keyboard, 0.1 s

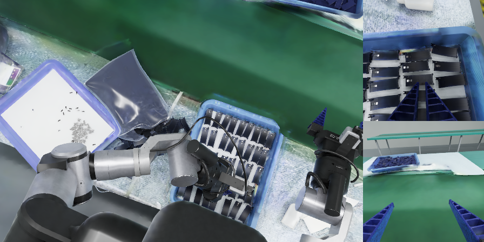R 453 1019 256, 37 24 89, 92 1 -39, 103. L 148 1141 65, 56 79 -24, -40 1 -91, 14. Camera 1155, 0 97 24, 100 0 0

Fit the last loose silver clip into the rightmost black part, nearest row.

L> x11
